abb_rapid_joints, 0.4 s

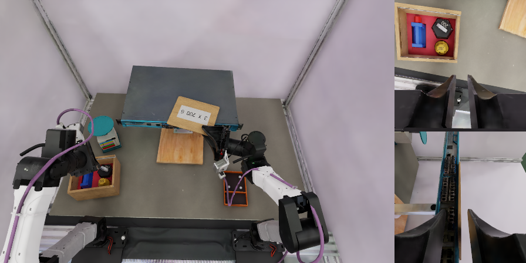R joints 14 76 37 45 -65 -88, 320 -82 296, 19 98 5, -5 -4 100, 35. L joints -5 53 76 -76 -4 -22, 184 295 272, 59 2 -81, 27 -95 17, 19. Camera -140 -46 964, 57 -1 -82, 2 -100 3
T_ROB_R: MoveAbsJ [14.2,76.1,37.1,45.2,-64.7,-87.8], vmax, fine, tool0;
T_ROB_R: g_MoveTo 34.7;
T_ROB_L: MoveAbsJ [-4.6,53.0,75.5,-76.2,-4.1,-21.7], vmax, fine, tool0;
T_ROB_L: g_MoveTo 19.0;

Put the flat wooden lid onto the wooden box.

T_ROB_R: MoveAbsJ [14.3,76.0,37.0,46.1,-64.9,-87.7], vmax, fine, tool0;
T_ROB_R: g_MoveTo 33.8;
T_ROB_L: g_MoveTo 18.1;
